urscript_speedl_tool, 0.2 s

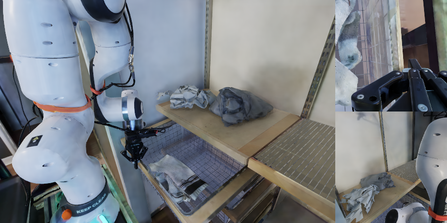R -189 554 558, 0 92 -40, -84 -22 -49, 0. Camera 415, -3 45 89, 100 8 0

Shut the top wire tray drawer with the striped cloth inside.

speedl(in_tool([0.000, 0.000, 0.000, -0.01, 0.01, 0.01]), a=5)
rq_move(255)
